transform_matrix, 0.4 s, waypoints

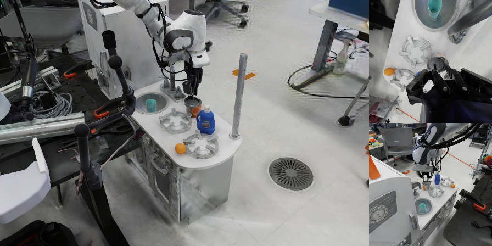R 706 22 95, 0 0 -100, 84 54 -1, 34. Camera 85 -890 865, 41 65 -64, 84 -54 0
matrix: -0.540 0.842 -0.004 0.706 0.842 0.540 -0.004 0.022 -0.001 -0.005 -1.000 0.095; gripper: 0.034

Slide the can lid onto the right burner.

matrix: -0.539 0.842 -0.003 0.700 0.842 0.539 -0.001 0.017 0.000 -0.003 -1.000 0.095
